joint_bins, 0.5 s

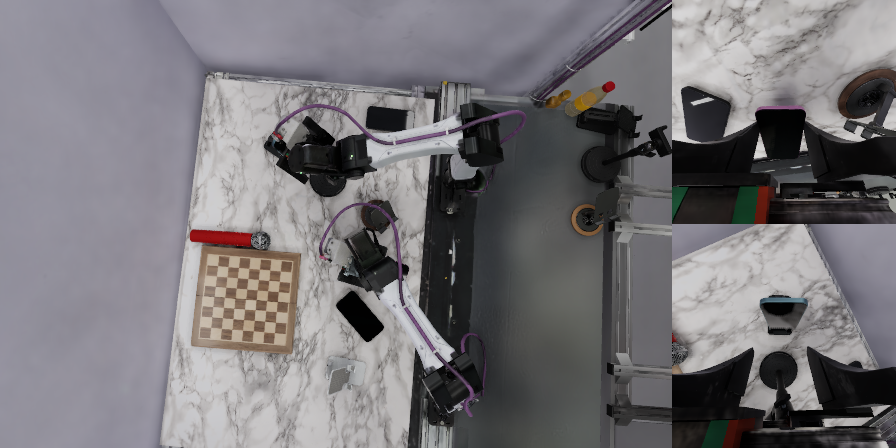R joints 8 99 75 -23 30 22, 445 -313 149, 64 -41 -65, -47 -88 9, 86. L joints -54 120 92 -52 -7 -39, 240 -30 49, 20 -7 -98, -25 -97 2, 71. Camera 333 -54 1054, 1 -8 -100, -100 -8 0

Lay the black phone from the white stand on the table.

128 127 126 131 128 128 255 128 129 126 131 128 129 86
